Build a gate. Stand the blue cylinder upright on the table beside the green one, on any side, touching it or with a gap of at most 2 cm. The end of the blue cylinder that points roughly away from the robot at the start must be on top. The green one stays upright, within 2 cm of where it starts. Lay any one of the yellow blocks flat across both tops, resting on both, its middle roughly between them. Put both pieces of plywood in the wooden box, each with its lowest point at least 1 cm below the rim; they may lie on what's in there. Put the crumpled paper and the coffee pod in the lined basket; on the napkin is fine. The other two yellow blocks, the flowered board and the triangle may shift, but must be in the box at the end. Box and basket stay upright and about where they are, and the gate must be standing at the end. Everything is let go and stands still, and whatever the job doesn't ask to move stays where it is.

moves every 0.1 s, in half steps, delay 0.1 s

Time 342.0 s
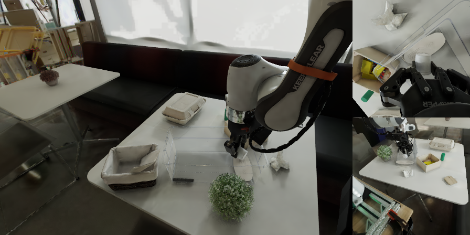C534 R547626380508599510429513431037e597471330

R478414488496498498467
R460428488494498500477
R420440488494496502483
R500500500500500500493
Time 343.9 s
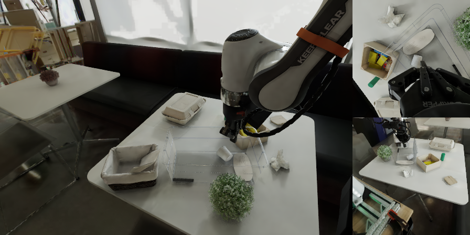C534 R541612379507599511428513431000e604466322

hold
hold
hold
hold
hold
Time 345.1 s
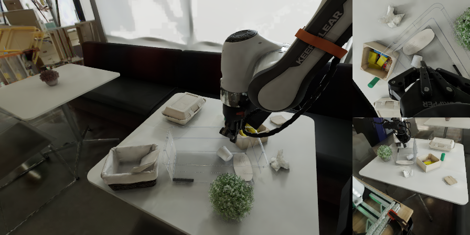C534 R541612379507599511428513431000e603466323

R488502506508520500540
R476506512514536498540
R464510516518546496540
R460514516518548496540
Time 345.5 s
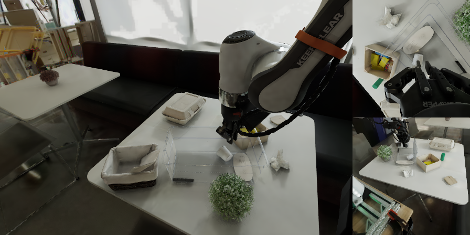C534 R540612380509599514421515441024e602467323

R460514518518548494536
R468514518516540494527
R476510518514532494518
R486508514510520496509
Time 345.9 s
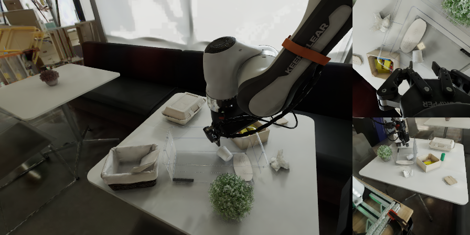C534 R535614381515597519410521461060e597469324

R494504510506512498500
R498502508504506498500
R502500506
R500498502
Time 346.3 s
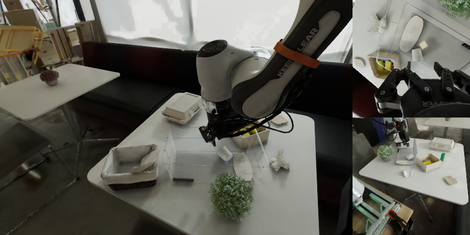C534 R533615383517597520408523467065e594470325

hold
hold
hold
hold
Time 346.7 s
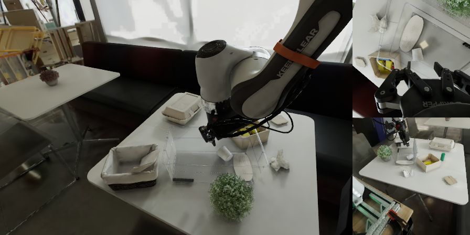C534 R533615383518596521408524468065e594470325

hold
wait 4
R502514504
R506528506
R506542510
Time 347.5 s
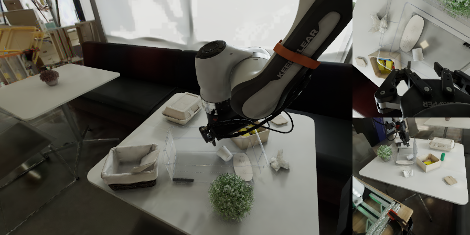C534 R534615383518596521408524468065e593471325

R504550512
R500554514
R498554514
R498554514500500506500
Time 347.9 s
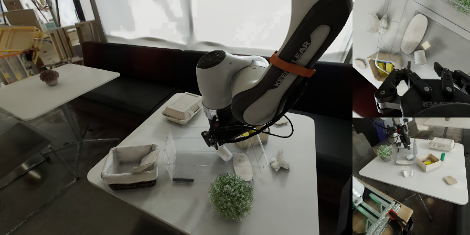C534 R536621384520596521409526469065e590473327

R496554514500500506500
R496552512500500506500
R496552512500500506500
R496552512500500508500
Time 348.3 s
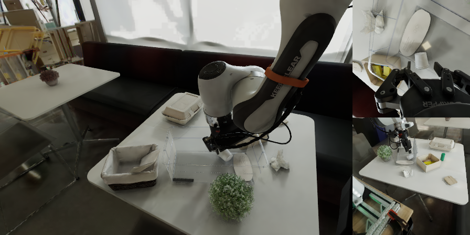C534 R537629386521596521409526469065e586477330

R496552512500500508500
R496546512500500506500
R494538510500498506500
R492526506500498506500
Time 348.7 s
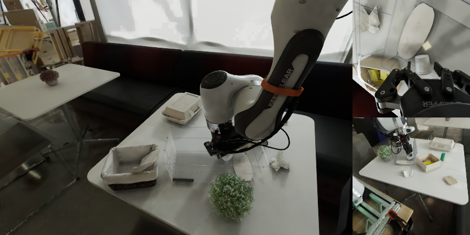C534 R539635387521596521409526469065e582481333

R490514504500500506500
R490506502500500508500
R488502500500500508500
R490502500500500508500
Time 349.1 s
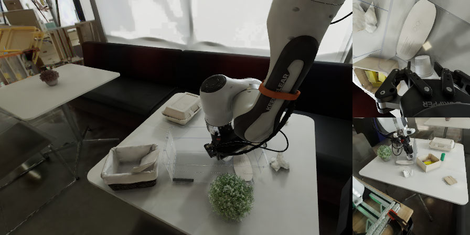C534 R539638388521596521409526469065e581482334

R490502498500500506500
R494502498
hold
hold
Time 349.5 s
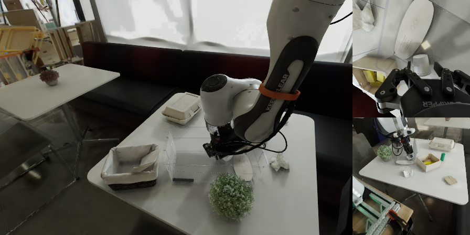C534 R537638388518596521408524469065e581483334

hold
R504500498
R504500498
R504498498
hold
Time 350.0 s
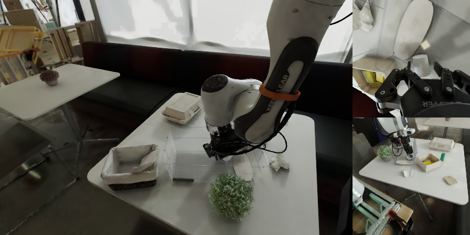C534 R537638388518596521408524469065e581483334

hold
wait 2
R500498500500500500460
R500498500500500500460
R500498500500500500460
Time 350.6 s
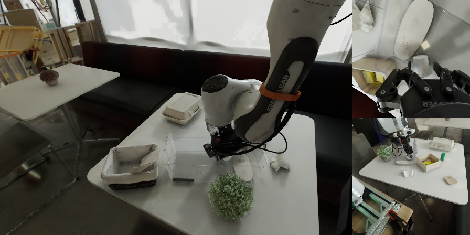C534 R538638388518596521408524469058e581483334

R500498500500500500460
R500498500500500500460
R500498498500500500460
R500498498500500500460
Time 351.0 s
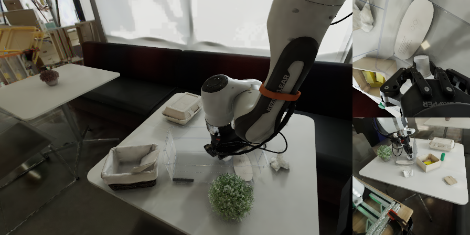C534 R537638388518596521408524469040e581483334

R500498498500500500460
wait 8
R500486494
R502472486
R498454482
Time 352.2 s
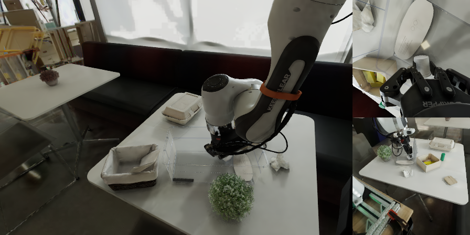C534 R537637388518596521408524469040e582482334

R496440480
R494424478
R496416476
R492410474
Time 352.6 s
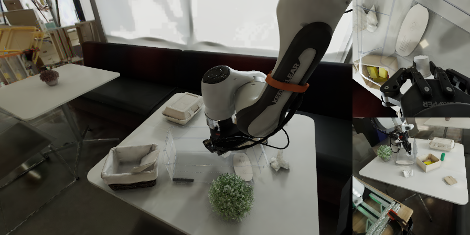C534 R535630386516596522408522469040e586477330

R492406474
R474418476496494498490
R458428480494490500490
R422440480494484502490
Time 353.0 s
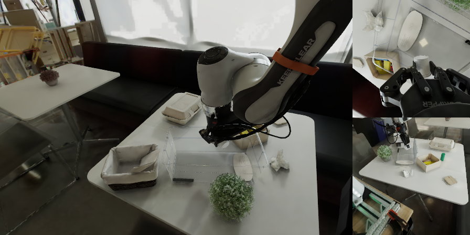C534 R531616384515596523407522469040e592472325

R388446482492480504490
R356448485492476504490
R340450487492474504490
R328458489492472504490
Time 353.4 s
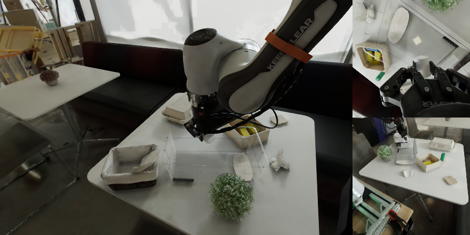C534 R516606381507597523410516460040e593470323

R324470491490472504490
R320486493490472504490
R316496493490472504490
R312514493488472504490
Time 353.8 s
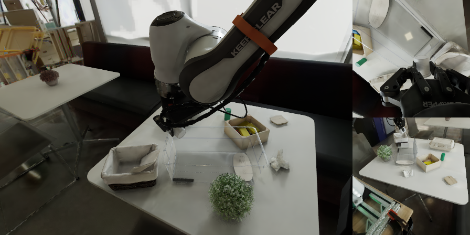C534 R491597378498598522416511447040e586474323

R308528491488472504490
R314548493488472504490
R320566493488472502490
R344578495488476502490
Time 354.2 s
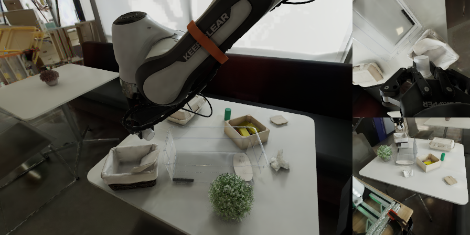C534 R466597376491598519424505436040e575485327

R366584496488478502490
R398576500490484500490
R422564500490486500490
R446542500492490498490
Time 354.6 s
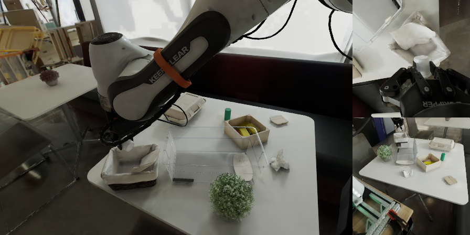C534 R449607375487598515430502429040e564499331

R464526500492494498490
R478516498494496498490
R486512496494496498490
R490512494494496496490
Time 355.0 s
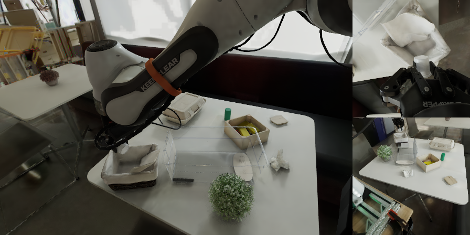C534 R445609375486598514431501427040e561505332

R492514494494496496490
R490512496494498498490
R490508498
R492502502
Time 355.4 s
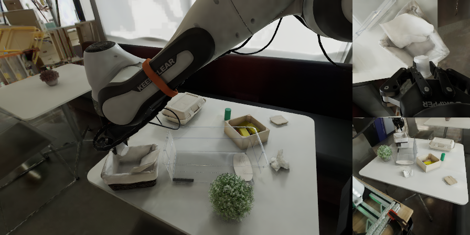C534 R445611374487599511432500426040e560506332

R496498502
R498496502
R502496500
hold
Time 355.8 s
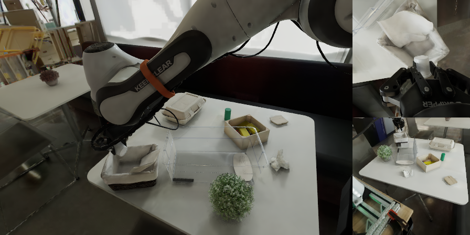C534 R444611375487599511432499426040e560508333

R504500498
R504500498
R504500498
R504500498
R504500498
R504500498
R506522498
R508546496502498500490
R508576496502496500490
R502596498
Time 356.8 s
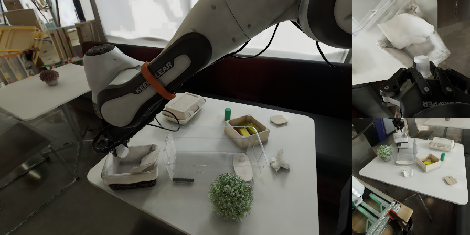C534 R445614374489599510433500426040e559509333

R496604504504496504490
R492602508504496504490
R488580512506498504490
R484560516506498506490
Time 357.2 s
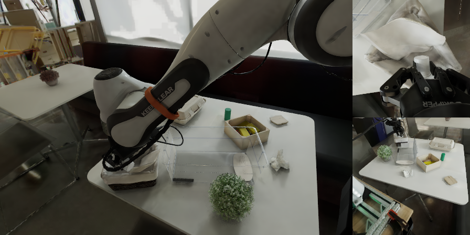C534 R447629372490599508433499426040e557514334

R480532516508498506490
R478512516508498506490
R480502516508498506490
R482500516508498504490
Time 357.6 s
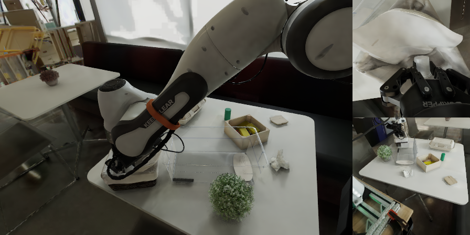C534 R447635372489599508433499426040e556518334

R484502516508498504490
R484502516506498504490
R486504512506498504490
R490504510
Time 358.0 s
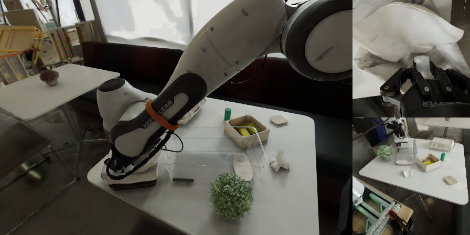C534 R446634373488599509433499425040e556519334

R494504506
hold
hold
hold
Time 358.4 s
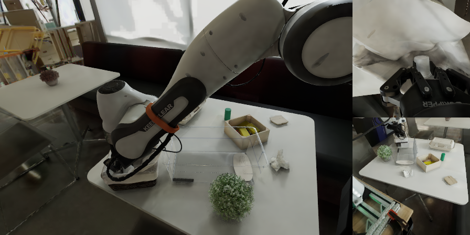C534 R445635374487599511434500425040e555520334

hold
hold
hold
R502500498500500500514
R502500498500500500513
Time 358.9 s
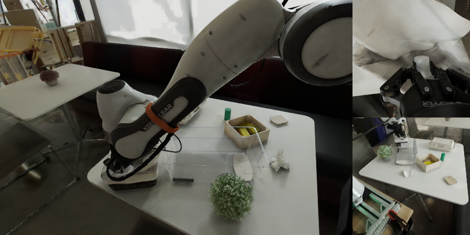C534 R445635374487599511434500425040e555520334

R502500498500500500513
R502500498500502500508
hold
hold
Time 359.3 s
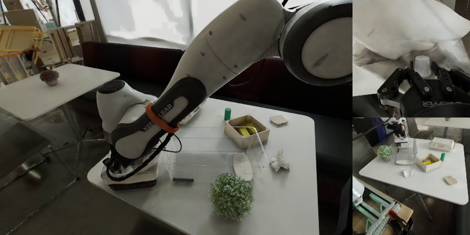C534 R445635374487599511434500425053e555520334

hold
hold
hold
hold
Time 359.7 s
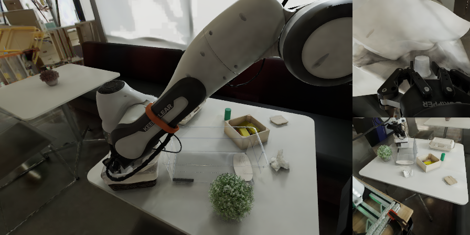C534 R445635374487599511434500425053e555520334

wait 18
R506486498
R510472496
R510454496
R508440498
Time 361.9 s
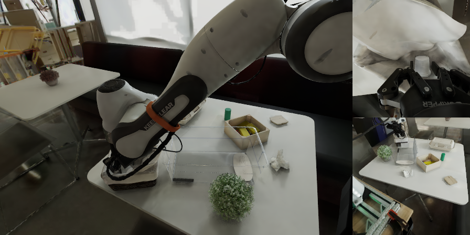C534 R445633374487598512434500425053e556518333

R508428498
R510422498
R514422500496502496500
R516424502494502494500
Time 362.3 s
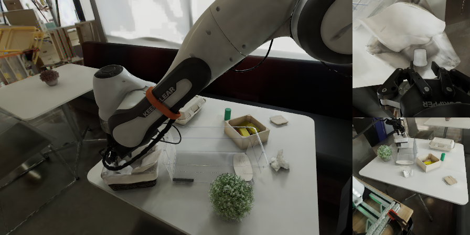C534 R444623374485598513434500425053e558512333

R536436520490508490500
R556448538486516488500
R590456554484520488500
R618460562482520488500
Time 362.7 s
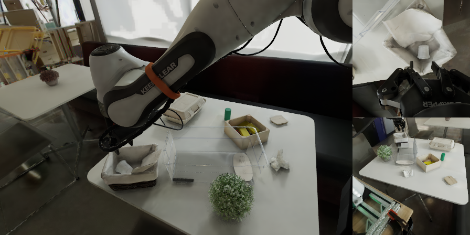C534 R448612379489599513430501428053e561505333

R640462558482518488500
R654462549484516490500
R660462537484514490500
R664464529484512492500
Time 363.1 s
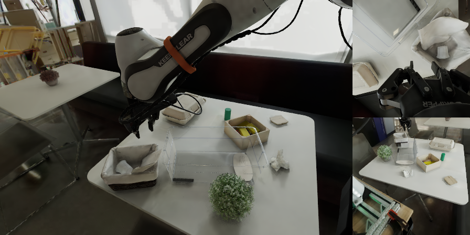C534 R467607392495599509422501437053e570496337

R666466525484510494500
R666470525484508494500
R664474525486508496500
R662478525486508498500
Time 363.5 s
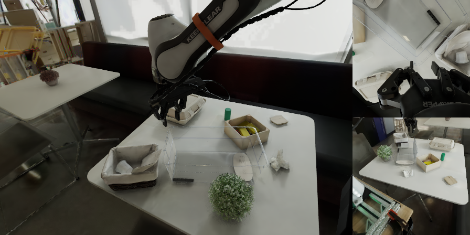C534 R492603400500600504417503444053e581485338

R658484523486510500500
R656488523486510500500
R652494523488510502500
R650498523488508502500
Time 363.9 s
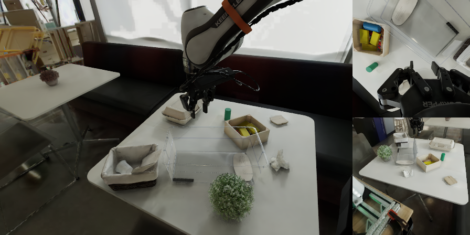C534 R518602406504600499413503450053e592477337

R646508521488508502500
R644514521488510502500
R640528518488512502500
R634540518488512504500
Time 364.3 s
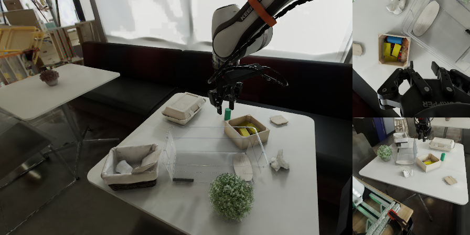C534 R544603411507600493410503457053e600473337

R618558510488512504500
R602572506488512504500
R570578498490510504500
R544584498490510504500
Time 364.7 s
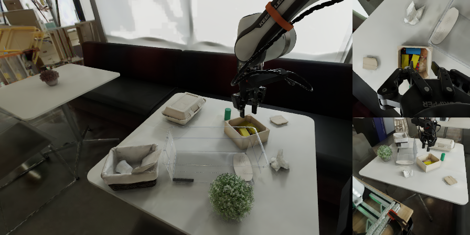C534 R566612412507599487406502465053e605472339

R516576498492506504500
R500566502494504504500
R490544508496500504500
R484526512498500506500
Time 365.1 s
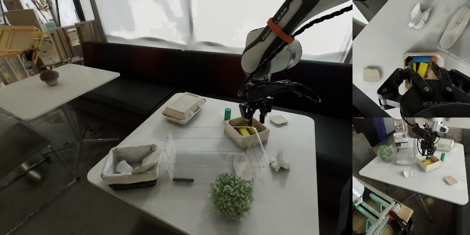C534 R573621410508598484405502470053e604475343

R482514514498498506500
R482508516500498506500
R482506516500498506500
R482506514498498506500
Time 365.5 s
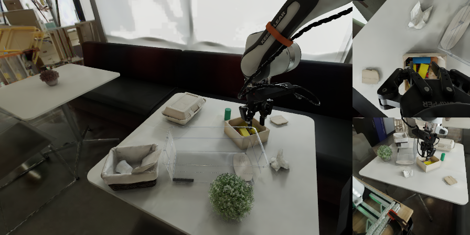C534 R573623410508598484405502470053e604476344

R484508512
R488508510
R492506508
R496504504
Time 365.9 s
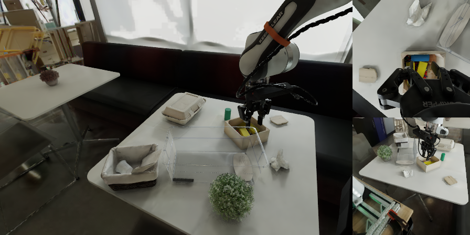C534 R571624411505598483405500469053e603476345

hold
hold
R500496496
R500496494
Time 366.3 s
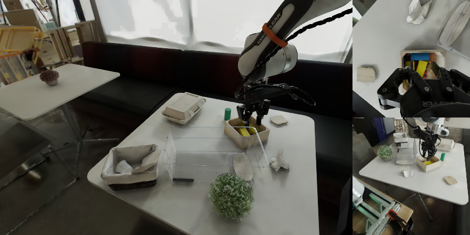C534 R570624412505598483405500469053e603477346

R502496494
R502496494
R502496496
R502496496
R502496498
R502496498
R502496500
R502508494502498500519
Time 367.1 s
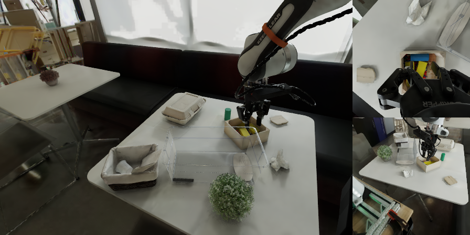C534 R570624412505598482405500469053e603477346

R504522490502496500519
R506534486502494500516
R506546486502494500507
R504554490504494500500
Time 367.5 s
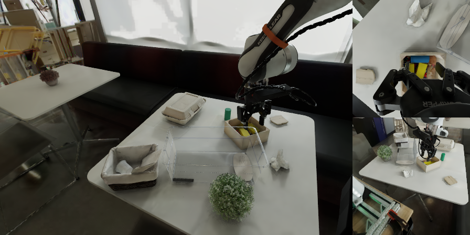C534 R571626410506598482405500468072e603478346

R502558494
R500554498
R500550500
R500542502
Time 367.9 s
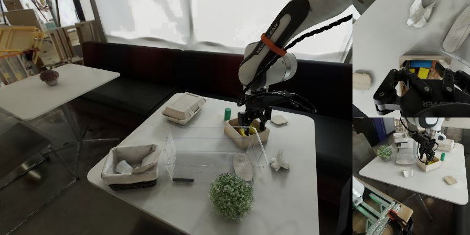C534 R572631408507598481406500467071e601480348

R498536502
R498528504
R496522504
R496518506
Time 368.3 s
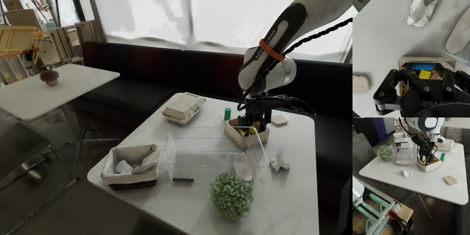C534 R572634408507598481406500467071e600481350

R496516506
R496514506
R498514502
R500510500
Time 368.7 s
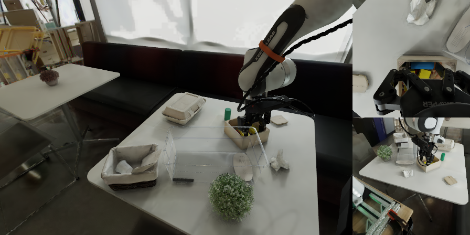C534 R572636409506598483406500466071e600482350

R500506498
hold
hold
hold
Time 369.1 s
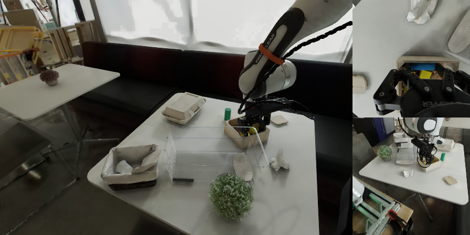C534 R572637409506598484406500466071e600483351

hold
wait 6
R502496500500502500460
R502496500500502500460
R502496500500500500460
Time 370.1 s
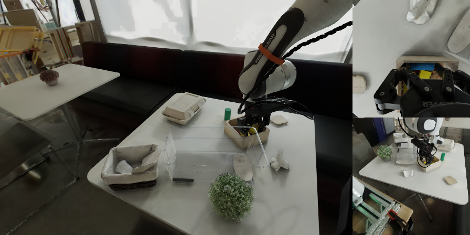C534 R571637408506598484406500466065e600483351

R502496500500500500460
R502498500500500500460
R502498500500500500460
hold
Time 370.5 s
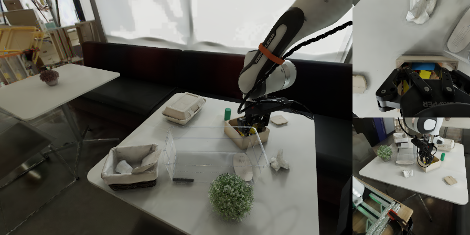C534 R572637409506598484406500466060e600482350

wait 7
R504486496
R506472492
R506454492
R504438492
R504426492
R502418494
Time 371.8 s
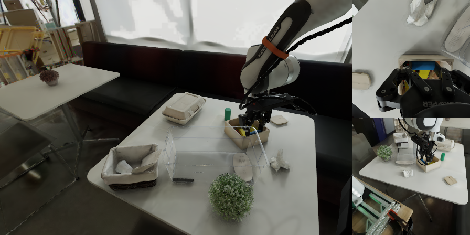C534 R572631409505599485406499466060e602479347

R504428502
R506440510
R510454526
R510462540500498496490
